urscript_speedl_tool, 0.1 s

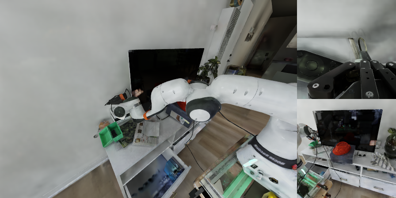R -186 532 725, -8 48 87, 89 -37 28, 0. Camera 1157, 2 53 85, 100 -4 0

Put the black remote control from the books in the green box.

speedl(in_tool([-0.005, -0.045, -0.043, 0.14, 0.10, -0.09]), a=5)
rq_move(255)
